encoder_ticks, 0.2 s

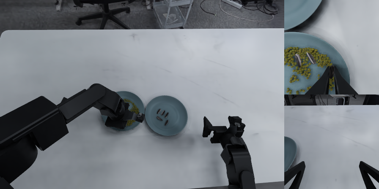R joints 7 12 -8 -105 -14 3 32, 425 -303 72, 92 -3 -38, -3 -100 0, 99. L joints 65 -22 -89 65 45 -61 -42, 441 70 27, -13 -25 -96, -94 33 4, 8. Camera 203 55 755, 45 -8 -89, -7 -100 6
2127,2184,1953,855,1892,2084,2410,99,2792,1798,1031,2784,2560,1359,1575,8

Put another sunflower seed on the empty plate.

2127,2184,1953,855,1892,2084,2410,99,2813,1787,1037,2788,2560,1356,1573,7
